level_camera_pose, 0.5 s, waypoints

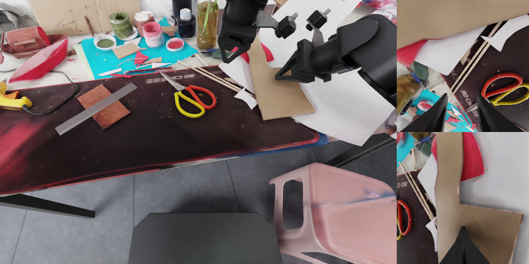R 205 309 346, -48 79 38, 88 45 17, 0. L 72 265 375, -11 98 15, -19 12 -97, 38. Base. Camera 364, 0 86 51, 100 0 0
R551577336452579538588545517000 L518566344489598515481512403038 B500500500

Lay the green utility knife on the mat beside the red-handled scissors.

R551577337452579538588545517000 L516575371491597524470520407039
